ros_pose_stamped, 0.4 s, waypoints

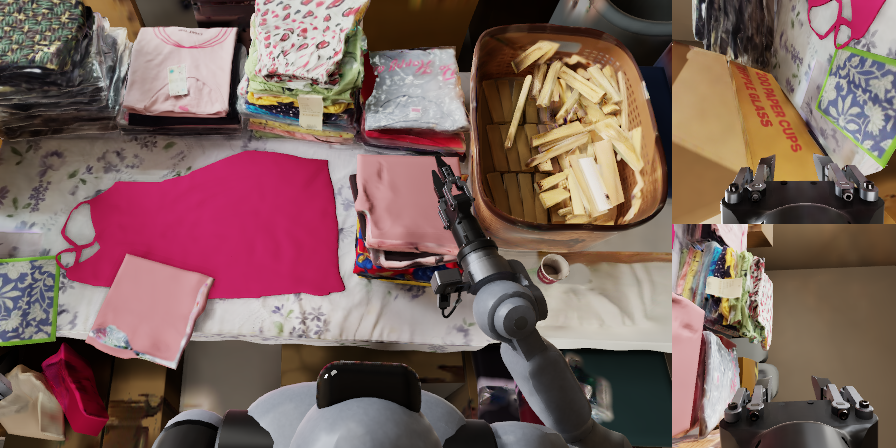R 512 -145 377, 95 31 -10, 9 3 100, 46. L 235 761 193, 75 49 -44, -37 -24 -90, 43. Camera -14 29 1248, 42 1 -91, 3 -100 1
right_pose: {position: {x: 0.5125, y: -0.1449, z: 0.3768}, orientation: {x: 0.434, y: 0.599, z: 0.544, w: 0.396}}
right_gripper: {position: 0.0461}
left_pose: {position: {x: 0.2353, y: 0.7609, z: 0.1925}, orientation: {x: -0.746, y: 0.405, z: -0.252, w: 0.464}}
left_gripper: {position: 0.0434}

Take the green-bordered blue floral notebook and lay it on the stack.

right_pose: {position: {x: 0.5126, y: -0.1450, z: 0.3769}, orientation: {x: 0.435, y: 0.599, z: 0.544, w: 0.395}}
right_gripper: {position: 0.0464}
left_pose: {position: {x: 0.2321, y: 0.7934, z: 0.1339}, orientation: {x: -0.716, y: 0.367, z: -0.274, w: 0.527}}
left_gripper: {position: 0.0445}
